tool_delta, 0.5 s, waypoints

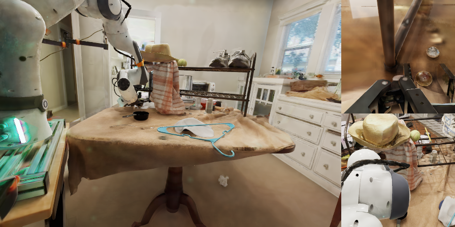R -246 242 1162, 2 53 85, 100 0 -3, 34. Camera 256, 1 24 97, 100 -6 0

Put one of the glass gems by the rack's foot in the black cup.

R500499498500499500466
